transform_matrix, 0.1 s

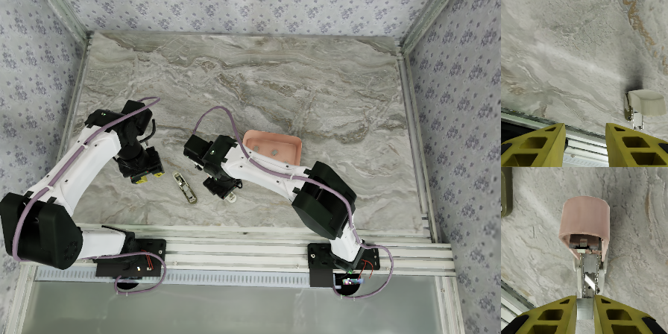R 174 37 56, -11 5 -99, 74 -66 -11, 11. L 198 242 98, -17 -8 -98, 42 -91 0, 27. Camera -31 -37 909, 31 0 -95, 3 -100 0
right matrix: 0.660 0.743 -0.108 0.174 0.750 -0.659 0.048 0.037 -0.035 -0.113 -0.993 0.056; gripper: 0.011
left matrix: 0.891 0.421 -0.168 0.198 0.414 -0.907 -0.075 0.242 -0.184 -0.003 -0.983 0.098; gripper: 0.027

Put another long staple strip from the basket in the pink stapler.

right matrix: 0.660 0.744 -0.108 0.175 0.751 -0.659 0.050 0.038 -0.034 -0.114 -0.993 0.058; gripper: 0.002
left matrix: 0.892 0.421 -0.167 0.198 0.414 -0.907 -0.073 0.242 -0.182 -0.004 -0.983 0.098
